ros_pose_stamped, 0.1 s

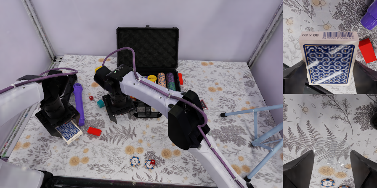R 304 95 64, 21 10 -97, 46 -89 1, 55. L 224 293 84, 10 14 -99, 77 -64 -1, 65. Camera -112 -12 712, 65 4 -76, 7 -100 0
right_pose: {position: {x: 0.3037, y: 0.0945, z: 0.0643}, orientation: {x: -0.965, y: -0.236, z: -0.113, w: 0.024}}
right_gripper: {position: 0.0545}
left_pose: {position: {x: 0.2241, y: 0.2929, z: 0.0837}, orientation: {x: -0.901, y: -0.424, z: -0.075, w: 0.041}}
left_gripper: {position: 0.0652}

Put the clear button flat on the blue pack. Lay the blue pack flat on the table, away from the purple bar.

right_pose: {position: {x: 0.3043, y: 0.0950, z: 0.0625}, orientation: {x: -0.965, y: -0.235, z: -0.115, w: 0.026}}
right_gripper: {position: 0.0421}
left_pose: {position: {x: 0.2239, y: 0.2926, z: 0.0837}, orientation: {x: -0.902, y: -0.424, z: -0.074, w: 0.040}}
left_gripper: {position: 0.0497}
